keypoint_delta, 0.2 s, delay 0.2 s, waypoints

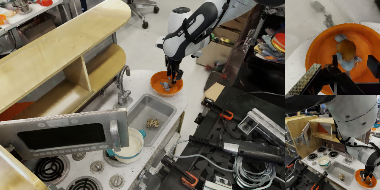R 140 735 780, -1 100 -1, 33 0 -95, 55. Camera 867, 0 74 67, 100 0 0

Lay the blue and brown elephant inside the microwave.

R498502498500500495500500505
